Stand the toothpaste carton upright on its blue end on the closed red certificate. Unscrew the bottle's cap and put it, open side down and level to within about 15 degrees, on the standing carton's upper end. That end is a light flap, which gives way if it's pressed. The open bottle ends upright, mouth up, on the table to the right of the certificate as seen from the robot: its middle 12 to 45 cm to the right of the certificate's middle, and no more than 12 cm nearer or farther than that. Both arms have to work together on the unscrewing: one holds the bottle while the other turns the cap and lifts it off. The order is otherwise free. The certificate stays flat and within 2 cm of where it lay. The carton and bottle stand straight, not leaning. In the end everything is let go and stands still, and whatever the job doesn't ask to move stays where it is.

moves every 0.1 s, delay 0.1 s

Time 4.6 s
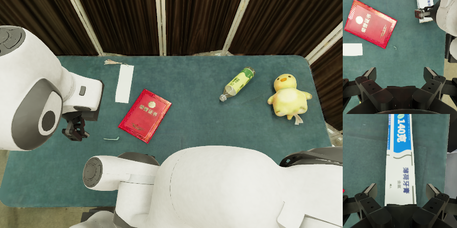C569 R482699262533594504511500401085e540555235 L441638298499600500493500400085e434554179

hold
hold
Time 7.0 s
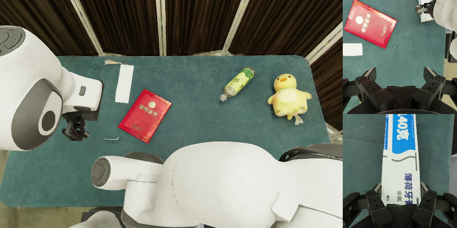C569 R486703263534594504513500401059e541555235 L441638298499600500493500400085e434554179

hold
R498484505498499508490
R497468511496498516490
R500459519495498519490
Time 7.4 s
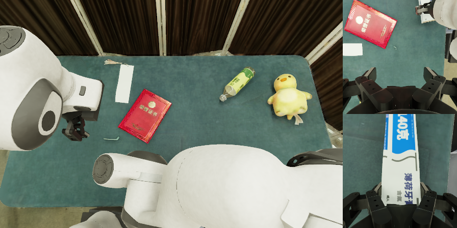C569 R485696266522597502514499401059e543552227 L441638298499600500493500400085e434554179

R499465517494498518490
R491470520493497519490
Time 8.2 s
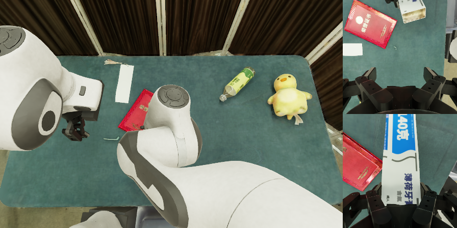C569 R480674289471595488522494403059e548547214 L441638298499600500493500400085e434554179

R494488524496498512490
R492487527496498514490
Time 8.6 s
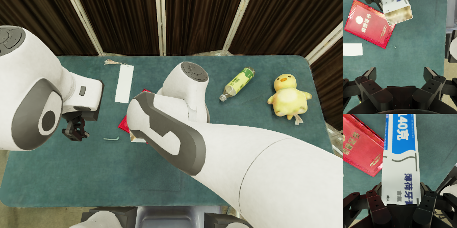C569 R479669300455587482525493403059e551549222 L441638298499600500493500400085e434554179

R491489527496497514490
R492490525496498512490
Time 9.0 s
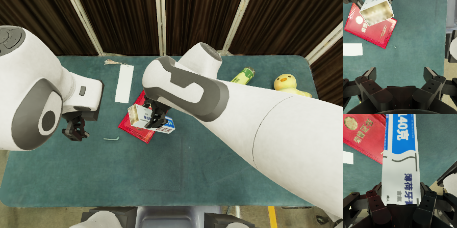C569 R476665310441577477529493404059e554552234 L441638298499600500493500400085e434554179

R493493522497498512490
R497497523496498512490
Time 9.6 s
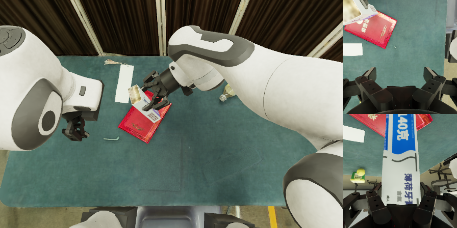C569 R474664326419549468534495406059e562564254 L441638298499600500493500400085e434554179

R495504508498498507490
R495505506498498507490
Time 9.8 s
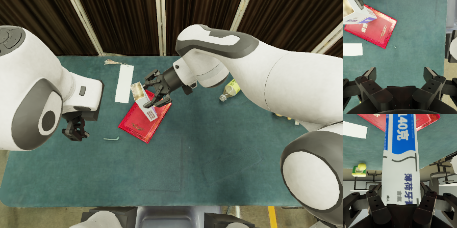C569 R472664327418546466536496407059e564568259 L441638298499600500493500400085e434554179

R498511509497499509490
R501511508498499508490
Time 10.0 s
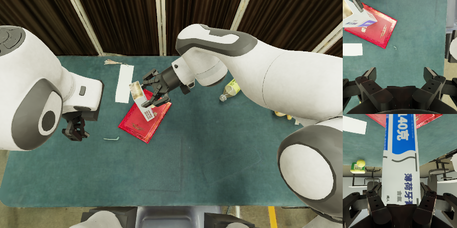C569 R472667329415539465536496407059e565572262 L441638298499600500493500400085e434554179

R499503504499499505490
R498502502
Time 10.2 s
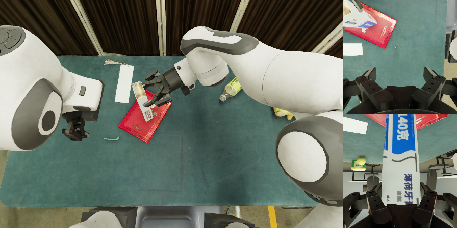C569 R472668330414536464537497407059e566574265 L441638298499600500493500400085e434554179

R499506500
R499509500
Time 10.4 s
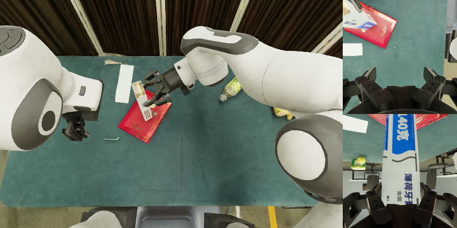C569 R472668330414535464537496407059e566575265 L441638298499600500493500400085e434554179

R499509501
R499506501
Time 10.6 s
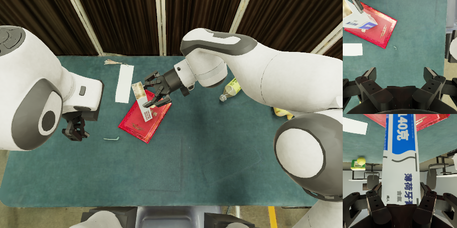C569 R472670330413535464537496407059e566576266 L441638298499600500493500400085e434554179

R500503501
R500502501
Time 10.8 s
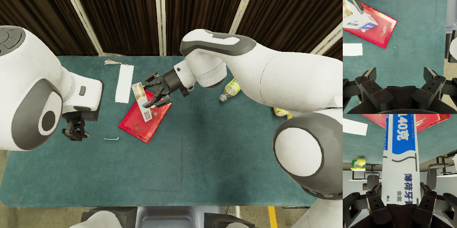C569 R472670330414535464537497407059e566576266 L441638298499600500493500400085e434554179

R500502501
R500502501
R500502501
R500502501
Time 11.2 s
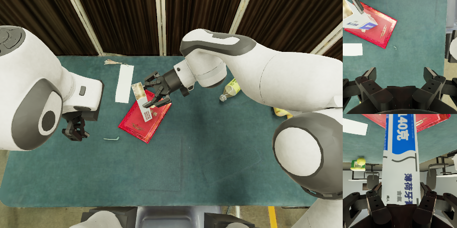C569 R472670330414535464537496407059e566576266 L441638298499600500493500400085e434554179

R500502500
R500502500
R500502500
R500502500
R500502500
R500502500
R500502500
R500502500501500499526
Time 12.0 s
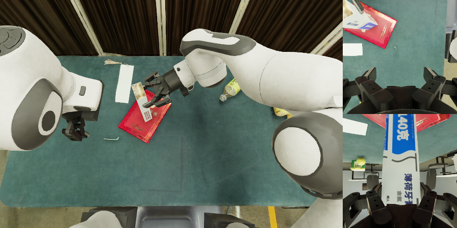C569 R472670330414535464537496407059e566576266 L441638298499600500493500400085e434554179

R500501500501500499526
R501501501501500499526
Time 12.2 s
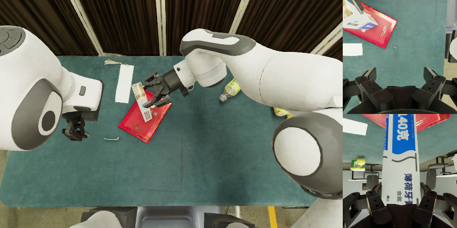C569 R472671331414536464537497407066e566576266 L441638298499600500493500400085e434554179

R502497500499500501519
R512492504499500501510
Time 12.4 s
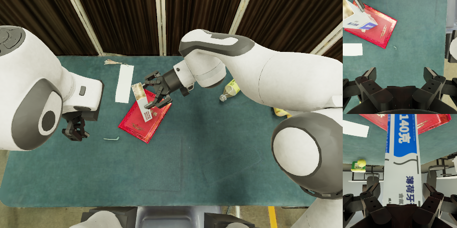C569 R472671331414536464537497407083e566576266 L441638298499600500493500400085e434554179

R520489508
R530488510502499497500
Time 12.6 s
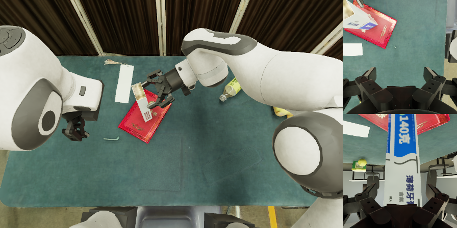C569 R476670333414536465537497407085e567576266 L441638298499600500493500400085e434554179

R532489509504498494500
R523490506503498494500
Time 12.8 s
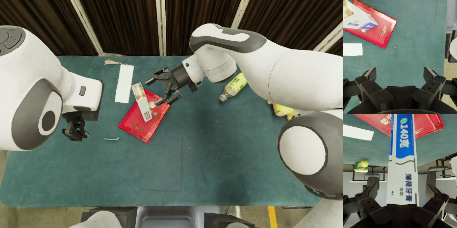C569 R483669335416541465538499407085e568574264 L441638298499600500493500400085e434554179

R523495506503497493500
R529500508505497491500
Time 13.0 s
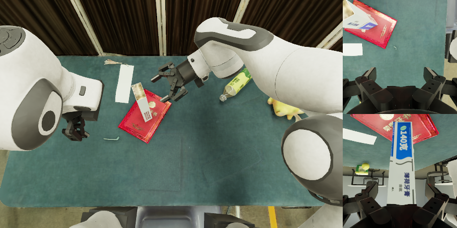C569 R487668336418546465540499408085e569573263 L441638298499600500493500400085e434554179

R530498509506497491500
R529499507506497491500
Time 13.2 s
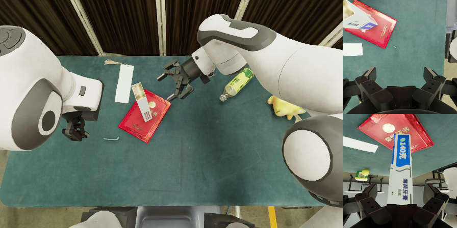C569 R495668339423553466541501409085e569572262 L441638298499600500493500400085e434554179

R529504507506496489500
R528505507506497490500
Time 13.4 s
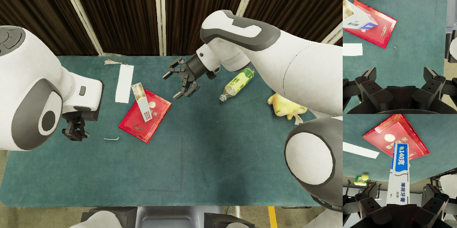C569 R501670341428561466544502410085e569570261 L441638298499600500493500400085e434554179

R528504507506497491500
R531506507506497490500
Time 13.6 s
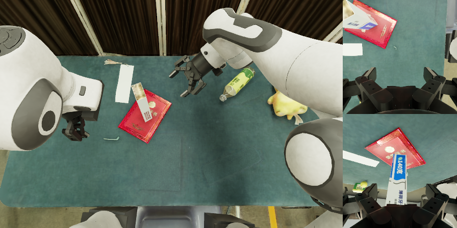C569 R507671343433567468546504411085e568570260 L441638298499600500493500400085e434554179

R529506507506498490500
R528504507506497491500
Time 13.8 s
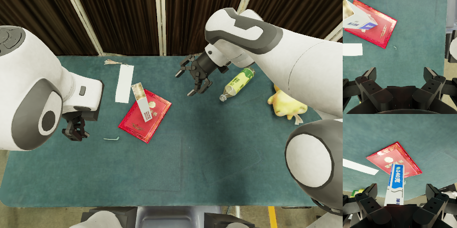C569 R514673345439573470548504412085e568569259 L441638298499600500493500400085e434554179

R529506507507497490500
R528506506506498490500
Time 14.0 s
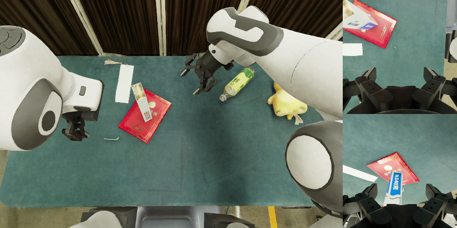C569 R520674347445579473551505414085e568568259 L441638298499600500493500400085e434554179

R529506506506497490500
R530505506506496489500
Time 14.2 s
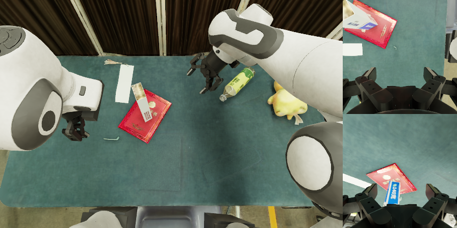C569 R526676348452584475553506415085e568567258 L441638298499600500493500400085e434554179

R528505507506498491500
R529505506506498491500
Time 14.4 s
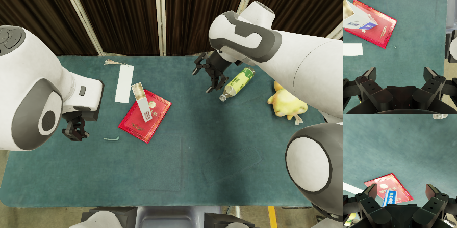C569 R532677351459589479555506417085e568567257 L441638298499600500493500400085e434554179

R531507506507497490500
R528505506506497490500
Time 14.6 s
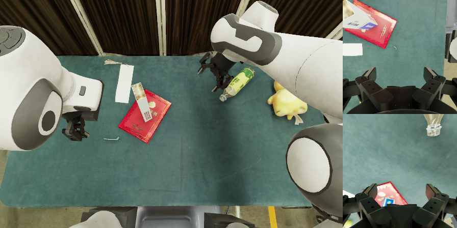C569 R539679352466592483557506418085e568566257 L441638298499600500493500400085e434554179

R528505506506498490500
R531506507507497490500
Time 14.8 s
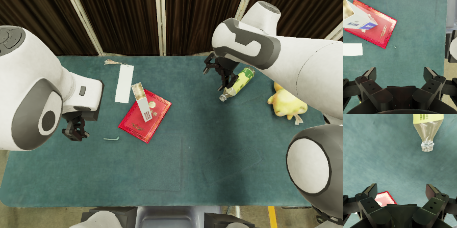C569 R545680354473595486560505420085e567566256 L441638298499600500493500400085e434554179

R529506506506498491500
R528506506506498491500
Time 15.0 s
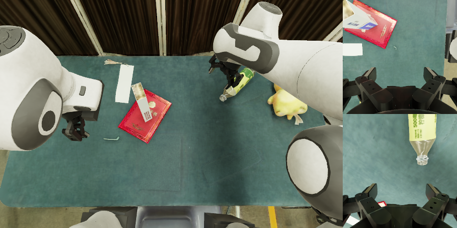C569 R552682356480597491562505421085e567566256 L441638298499600500493500400085e434554179

R530506508507497489500
R528505506506498490500
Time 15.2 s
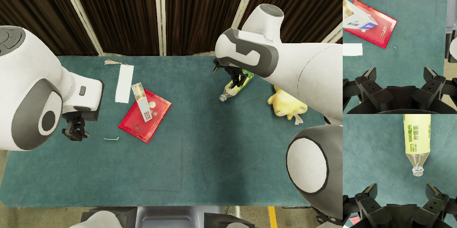C569 R558684358488599496564505424085e567566256 L441638298499600500493500400085e434554179

R528508505506498490500
R528509507506498490500
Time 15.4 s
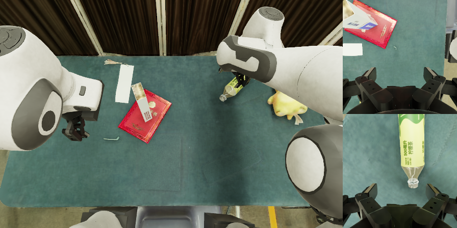C569 R564685360495600500566503425085e567566256 L441638298499600500493500400085e434554179

R525510506506499491500
R514506503503499495500
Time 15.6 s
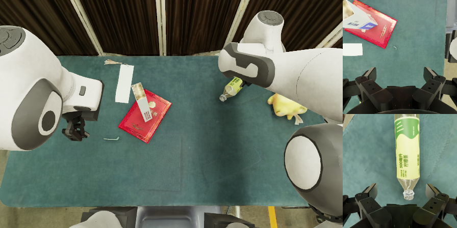C569 R569688361502600504567502426085e567566256 L441638298499600500493500400085e434554179

R508506503503499496500
R507509502503499496500
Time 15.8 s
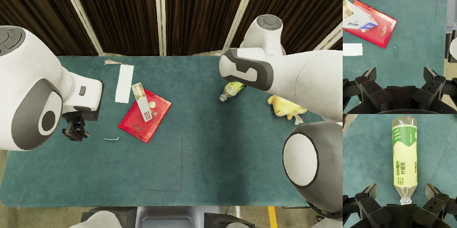C569 R571689362504600506568502427085e567567257 L441638298499600500493500400085e434554179

R508512502503500495500
R507510501502500496500
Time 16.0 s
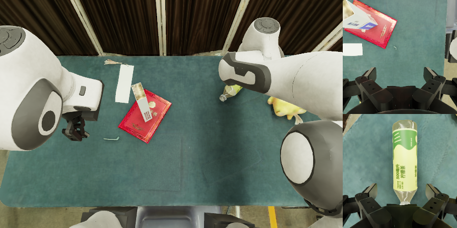C569 R573692363507599508569501428085e566567258 L441638298499600500493500400085e434554179

R505504502502500497500
R504504501502500498500
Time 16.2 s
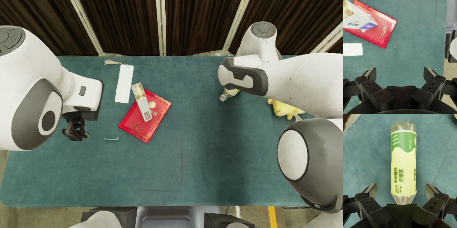C569 R574693363510599510570500428085e566568259 L441638298499600500493500400085e434554179

R505505500502500498500
R504505500502500497500
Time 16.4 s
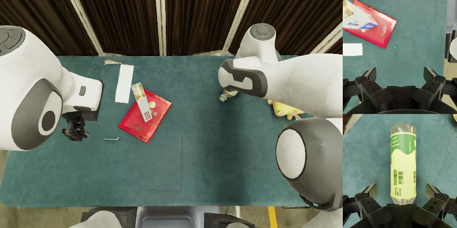C569 R575695364511599512570501429085e566568259 L441638298499600500493500400085e434554179

R505504501502500497500
R503503500
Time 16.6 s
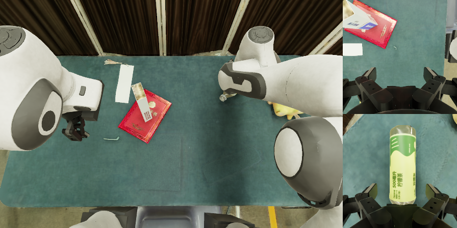C569 R575696364513598513571500429085e565569260 L441638298499600500493500400085e434554179

R502501499
R501499499
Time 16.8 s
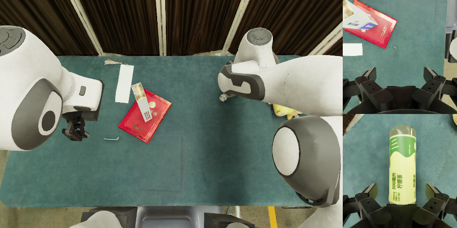C569 R576696364514598513571500429085e565569260 L441638298499600500493500400085e434554179

R500498499
R500498499
R500498499
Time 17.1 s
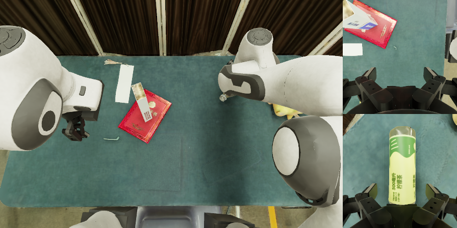C569 R576696364514598514570500429085e565569260 L441638298499600500493500400085e434554179

hold
hold
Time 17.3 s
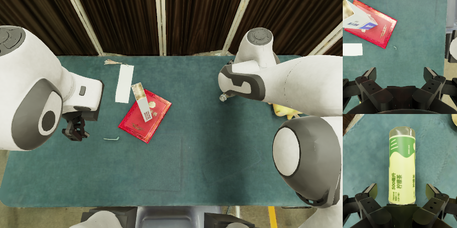C569 R576696364514598513570500429085e565569260 L441638298499600500493500400085e434554179

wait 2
R501511501
R502523502
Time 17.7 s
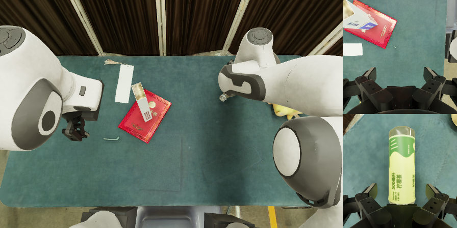C569 R576697364514598513570500429085e565570261 L441638298499600500493500400085e434554179

R503529504
R504526506
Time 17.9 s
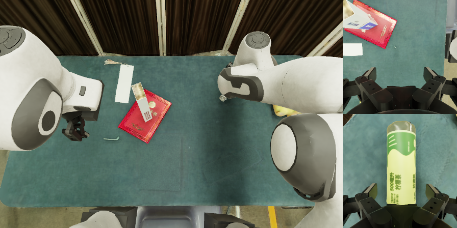C569 R576704364513598513570500429085e566572263 L441638298499600500493500400085e434554179

R503514505
R502509504
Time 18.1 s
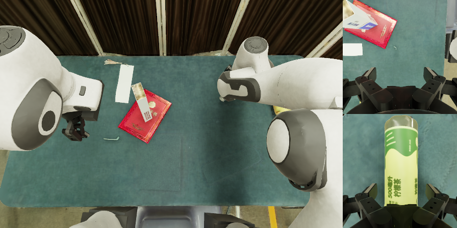C569 R577707365513598513570500429085e566575265 L441638298499600500493500400085e434554179

R502506503500500500460
R502505503500500500460
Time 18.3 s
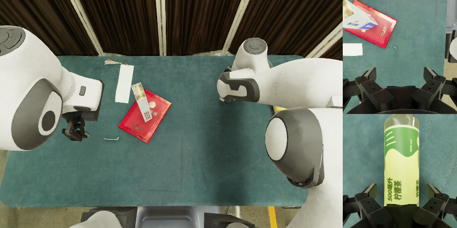C569 R577708365513598513570500429081e566576266 L441638298499600500493500400085e434554179

R501503502500500500460
R500502502500499500460
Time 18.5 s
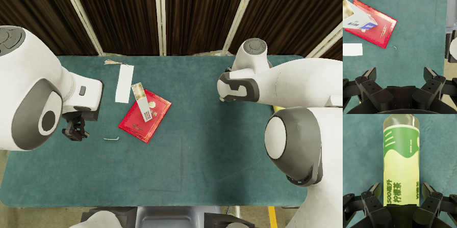C569 R577709365513598513570500429063e566576266 L441638298499600500493500400085e434554179

R500502502500499500460
R500502501501500500460
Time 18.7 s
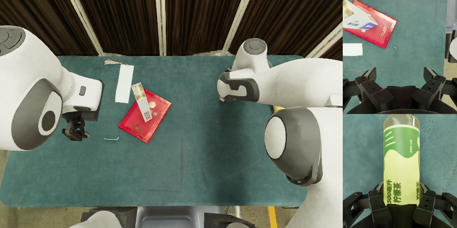C569 R577709365513598513570500429055e566576266 L441638298499600500493500400085e434554179

R500487501501500500460
R500472501500500500460
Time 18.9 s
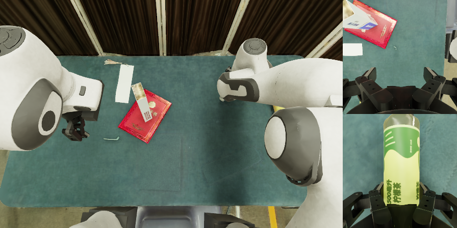C569 R577708365513598513570500429055e566575265 L441638298499600500493500400085e434554179

R500476500
R500493499
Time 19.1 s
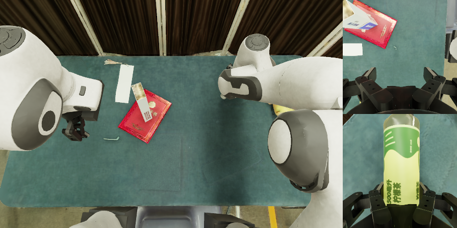C569 R577700366514598513570499429055e566573263 L441638298499600500493500400085e434554179

R500508500
R500504501
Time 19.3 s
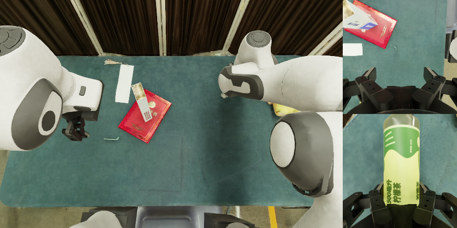C569 R577703365513598512570499429055e566572263 L441638298499600500493500400085e434554179

R500497502
hold
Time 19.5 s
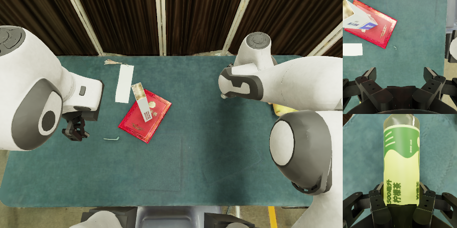C569 R577701365513598513570500429055e566573263 L441638298499600500493500400085e434554179

hold
hold
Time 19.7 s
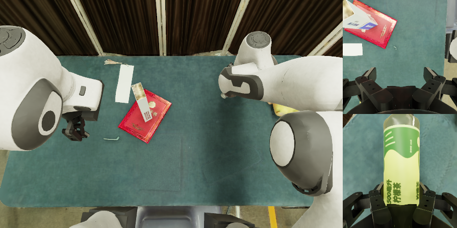C569 R577702365513598513570500429055e566573263 L441638298499600500493500400085e434554179

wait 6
R495489496495501506490 L514500504500502500500
R491477492490502513490 L528500508500503500500
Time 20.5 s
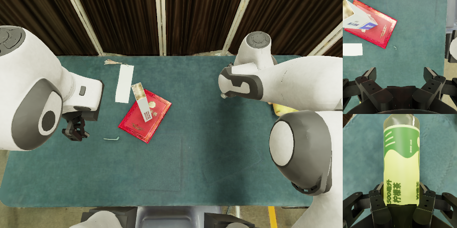C569 R576701365511599511570500428055e567572263 L442638298500600501492500400085e433553180

R486469488488502517490 L537500511500504500494
R484473486488503516490 L534500511500504500494
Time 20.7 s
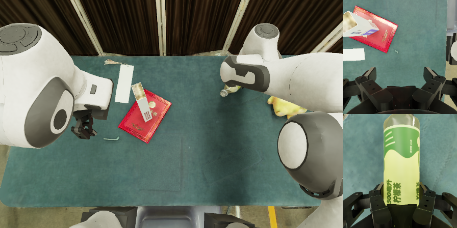C569 R574694363499600502568502427055e570571261 L451638300499600501488500401083e433552183

R476483481488502516490 L531500510500503499492
R474482481488502516490 L532500510500503500500
